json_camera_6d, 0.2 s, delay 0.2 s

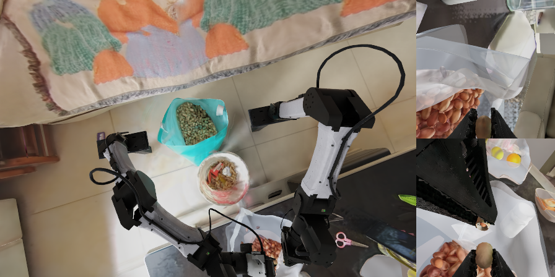R 198 387 602, 96 14 24, 1 86 -51, 13. L 249 382 599, -10 90 43, -20 41 -89, 13. Camera 1168, 0 -13 -99
{"right": {"position": [0.198, 0.387, 0.602], "rotation": [0.278, -0.494, -0.824, 0.005, 0.858, -0.513], "gripper": 0.013}, "left": {"position": [0.249, 0.382, 0.599], "rotation": [0.975, 0.172, -0.139, -0.199, 0.409, -0.891], "gripper": 0.013}}

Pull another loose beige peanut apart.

{"right": {"position": [0.180, 0.385, 0.614], "rotation": [0.506, 0.035, -0.862, -0.332, 0.930, -0.157], "gripper": 0.010}, "left": {"position": [0.239, 0.395, 0.621], "rotation": [0.715, 0.373, -0.592, -0.684, 0.198, -0.702], "gripper": 0.010}}
